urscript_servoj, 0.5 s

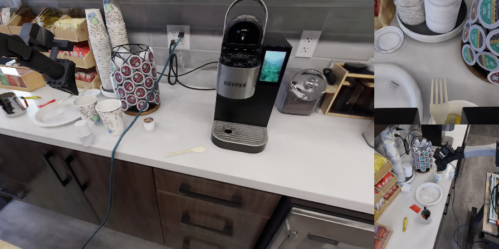R joints 1 119 101 -27 -3 -3, 540 18 144, 71 6 -70, 8 -100 0, 8. Camera 70 -580 453, 77 24 -59, 30 -95 0
servoj([0.0226, 2.0706, 1.7675, -0.4736, -0.0438, -0.0441])
rq_move(229)

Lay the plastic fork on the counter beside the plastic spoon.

servoj([-0.1143, 2.0316, 1.8259, -0.5008, 0.0416, 0.0302])
rq_move(249)
